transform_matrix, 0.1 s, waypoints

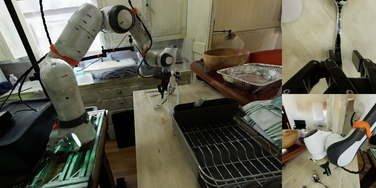R 514 318 21, -19 -19 -96, -74 67 1, 35. Camera 288 -562 514, 5 90 -44, 99 -11 -10
matrix: -0.645 -0.740 -0.189 0.514 -0.716 0.672 -0.188 0.318 0.266 0.014 -0.964 0.021; gripper: 0.035

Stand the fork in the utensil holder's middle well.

matrix: -0.655 -0.735 -0.177 0.525 -0.708 0.678 -0.196 0.319 0.264 -0.003 -0.965 0.011
